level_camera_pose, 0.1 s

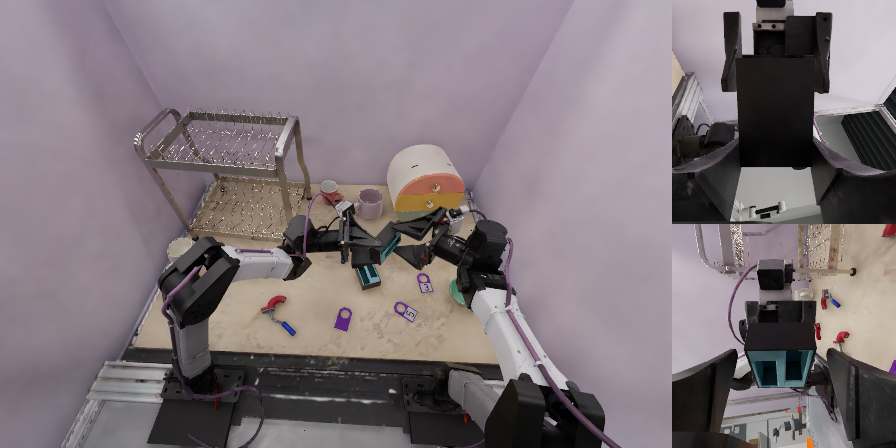R 151 529 385, -74 15 66, 17 99 -4, 89. L 94 536 353, 99 -15 -5, -15 -99 4, 62. Camera 801, -1 78 63, 100 1 0
R538632346426515566517599496089 L523634338599485495485401504062

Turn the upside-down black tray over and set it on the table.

R536632348426514566515599497089 L523634338599485495485401504050
